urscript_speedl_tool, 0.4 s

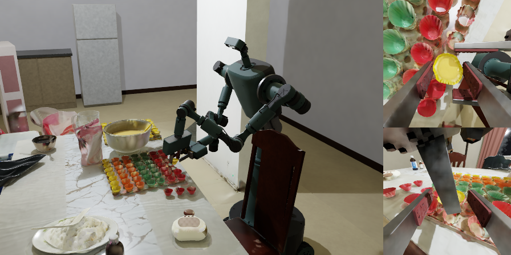R -73 752 1612, -71 14 -69, -70 0 72, 48. L -87 755 1601, -15 96 23, 71 -6 70, 38. Camera 827, 0 34 94, 100 0 0

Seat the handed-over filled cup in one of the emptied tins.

speedl(in_tool([0.013, 0.000, -0.041, 0.00, 0.00, 0.00]), a=5) # right
rq_move(114) # right
speedl(in_tool([0.003, 0.001, -0.013, -0.01, 0.00, 0.00]), a=5) # left
rq_move(152) # left
